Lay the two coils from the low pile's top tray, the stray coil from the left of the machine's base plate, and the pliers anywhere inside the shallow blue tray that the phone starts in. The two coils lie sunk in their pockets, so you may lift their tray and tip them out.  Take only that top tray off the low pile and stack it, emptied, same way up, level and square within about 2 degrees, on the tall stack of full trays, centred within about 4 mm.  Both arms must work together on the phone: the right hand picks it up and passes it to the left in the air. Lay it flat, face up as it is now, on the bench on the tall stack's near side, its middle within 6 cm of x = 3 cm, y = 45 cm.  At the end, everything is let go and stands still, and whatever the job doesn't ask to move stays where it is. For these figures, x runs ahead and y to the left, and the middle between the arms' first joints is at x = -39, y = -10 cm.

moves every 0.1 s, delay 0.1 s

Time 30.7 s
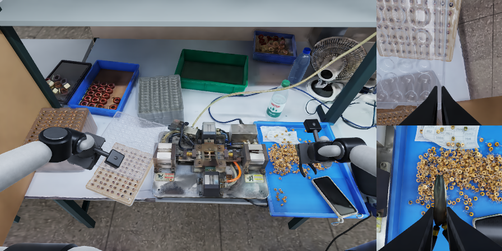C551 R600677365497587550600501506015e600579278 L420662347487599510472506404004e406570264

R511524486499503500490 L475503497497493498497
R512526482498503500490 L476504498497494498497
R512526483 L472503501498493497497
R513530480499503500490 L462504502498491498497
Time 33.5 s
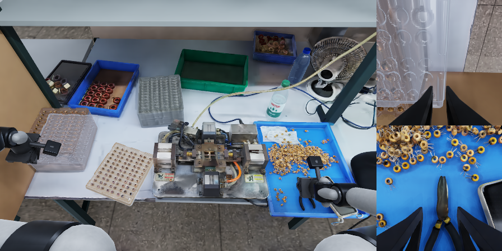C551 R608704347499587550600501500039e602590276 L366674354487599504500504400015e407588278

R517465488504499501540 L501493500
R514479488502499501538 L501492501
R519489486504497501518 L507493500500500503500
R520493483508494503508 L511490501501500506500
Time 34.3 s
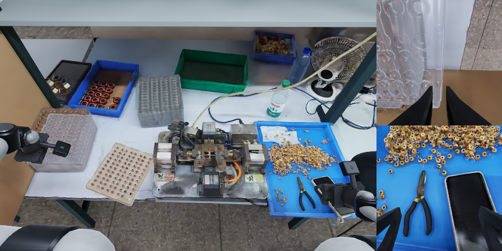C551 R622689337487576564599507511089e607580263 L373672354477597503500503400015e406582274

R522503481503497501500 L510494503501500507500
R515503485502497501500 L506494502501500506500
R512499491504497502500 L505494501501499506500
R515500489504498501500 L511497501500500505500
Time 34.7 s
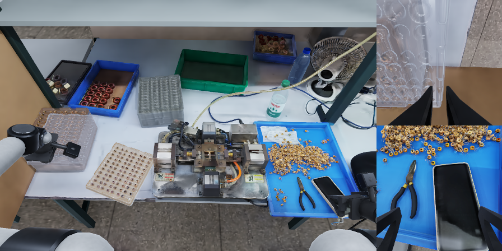C551 R629690331482571568598509517089e608581261 L378671354467594503500504400015e406580273

R515501488503499501500 L507497501500500504500
R512500491502499501500 L506497501500500504500
R509500494502499501500 L506498502500500503500
R508499496 L506498502
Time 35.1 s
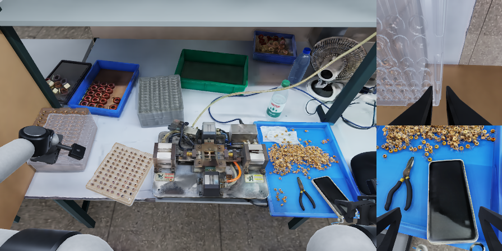C551 R634690327479568570597510520089e608583260 L380670353462592503500503400015e407580273

R507500496501500500500 L505497502500501502500
R507499496502500500500 L504497501
R507499496 L504498501500500502500
R507500495501500501500 L504498502
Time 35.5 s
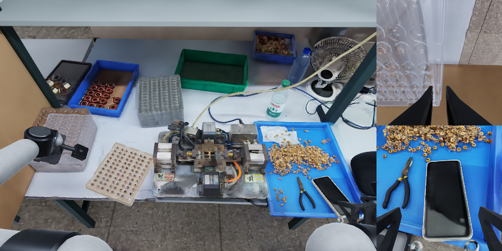C551 R636689326478567571597510521089e609585260 L381670353460591503500503400015e407579273

R506500497 L505498502
R505500498 L503498502
R502500499 L501498501
hold
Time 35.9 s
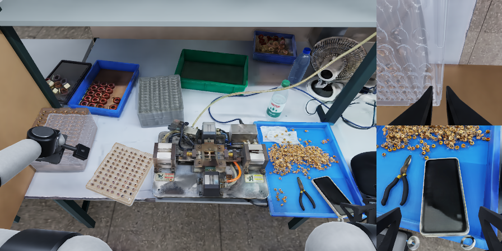C551 R637690325477566571597511521089e609585260 L382670354459591503500503400015e407579273

R502499500 L501498501
L501498501
L501499501
hold
hold
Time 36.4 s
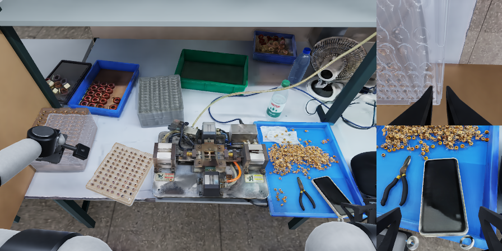C551 R637689325477566572597510521089e609586260 L382670354459591503500503400015e407579273

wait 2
R500506500501499499500 L499502500500501502500
R500511501501499498500 L499504500
R497523501501499496500 L500507500
R494529503502499496500 L499508500500501501500
R494528501500499497500 L499508501
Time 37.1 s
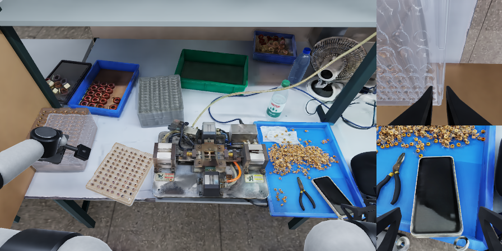C551 R639694326480565574597505522089e608590262 L383670354457590504498503400015e407580274

R495524499 L498510499
R497515501 L498509498
R498511501 L498508498
R497509500 L497505499
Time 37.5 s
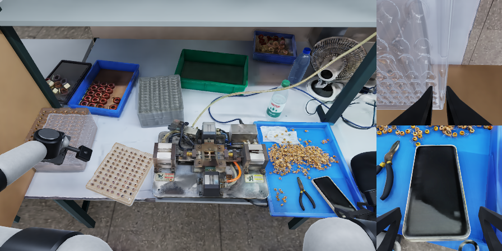C551 R638701326481565573597504522089e608597264 L383673355457590504497504400015e407581275

R497507500 L497505499
R498504501 L498504499
R498502501 L498503499
R498501501501499500466 L498502499500500500485
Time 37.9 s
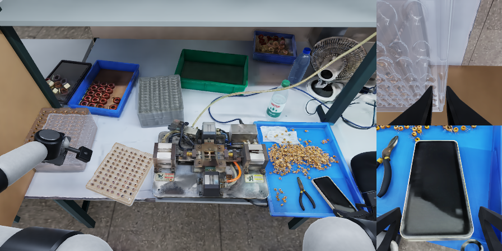C551 R638703325481566573597503522089e607599265 L383673355456590504497503400015e407582275

R498501501501499500466 L498502499500500500485
R498502500500500500479 L498502499
R498502500499500500479 L498502499
R498501500500500500479 L499501499
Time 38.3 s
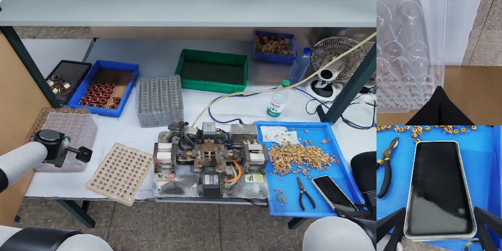C551 R638703326481565574597503523077e607599265 L382674355456590504498504400000e407582275

hold
R499498501 L500497500500500499500
R499497500 L500495500499500498500
R501492500 L501491500498499497500
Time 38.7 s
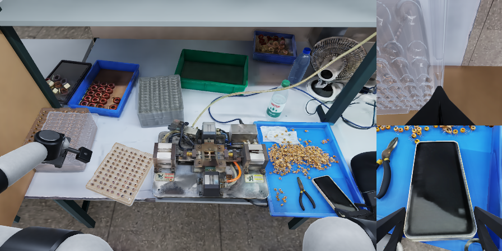C551 R638703326481565574597503522077e607599265 L382674354457590504497503400000e407582275

R500489500 L500487499498498496500
R502485501 L495488505499499496500
R504482502 L489489512
R502480502 L486495514
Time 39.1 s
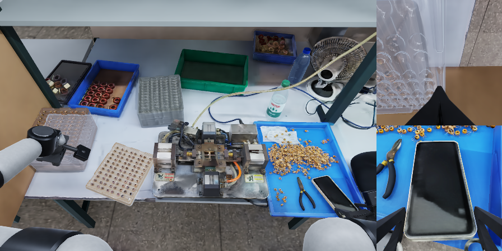C551 R637701325481566573597504522077e608596264 L381672355460592501498500400000e408581275

R501477502 L492500517
R501476502 L492501518
R502475503 L490503514
R502483503 L495503508
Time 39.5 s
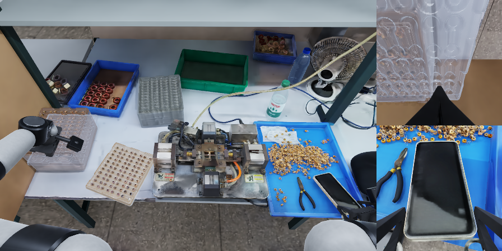C551 R636694325481566573597504523077e608590262 L375670362461592502498502400000e409584279

R502485502 L497502508
R500486501 L496501510
R500484501 L495501510
R503486502 L498501506
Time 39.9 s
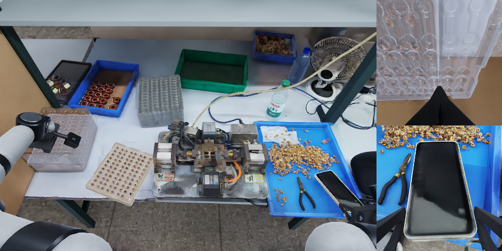C551 R636690325481566573597504523077e609586260 L372670365461592502498502400000e411587283

R502488502 L500503503
R501490501 L500502503
R500490501 L499502502
R502490501 L500502502
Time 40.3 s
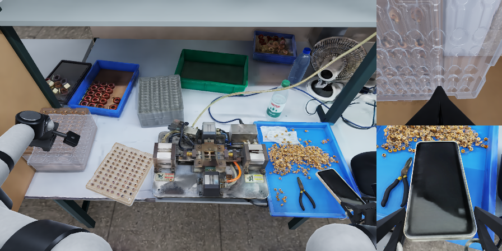C551 R635687326481566573597503523077e609583259 L371671367461592502498501400000e412588285

R502490501 L500502502
R501490501 L500501503
R501491501 L500500503
R501493501 L501500502
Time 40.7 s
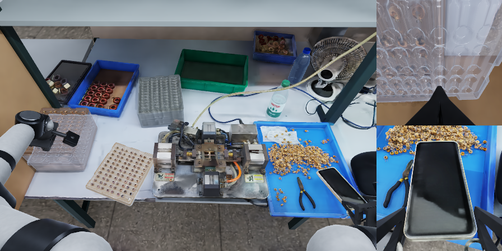C551 R635685326481565573597503523077e608581258 L370671367461592502498501400000e412589286

R502495501 L502500501
R501496501 L502500501
R501496501 L502500501
R501496501 L502500501
R502496501
R501497501
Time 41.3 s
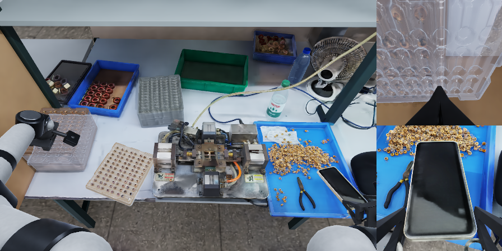C551 R635684326481565573597503522077e608580258 L370672368461592502498501400000e413589286

hold
hold
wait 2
L504498496500500500515
L507497493500499500515
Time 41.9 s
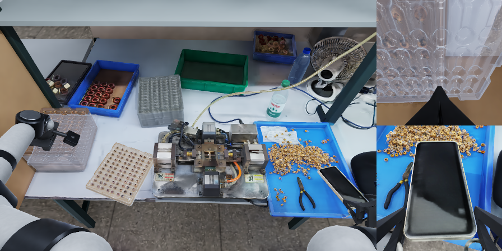C551 R636683326481565574597503523077e608580257 L371671368461592502498501400001e412589285

L511495486500499500514
L511493479
L510491480501498502500
L507491484503498502500
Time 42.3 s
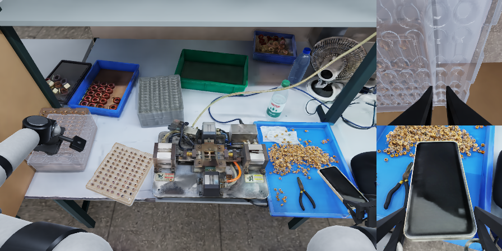C551 R636683326481565574597503523077e608580257 L377672362461592501497500400015e410586281

L506495487503498501500
L501496492
L500497494
L502497493501499501500
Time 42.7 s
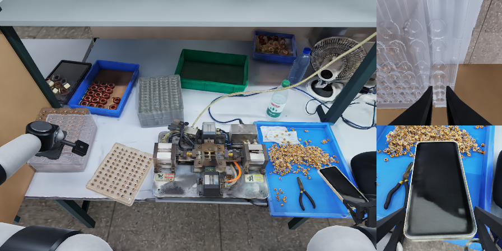C551 R636683326481565574597503523077e608580257 L380671358460592502499501400015e408582277

L503498493
L502498494502499501500
L500497495
L501498495
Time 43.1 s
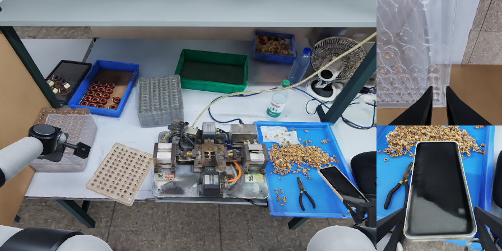C551 R636683326481565574597503523077e608580257 L382671356459591503499502400015e407581275

L500497495
L501497495
L500497496
L498498498
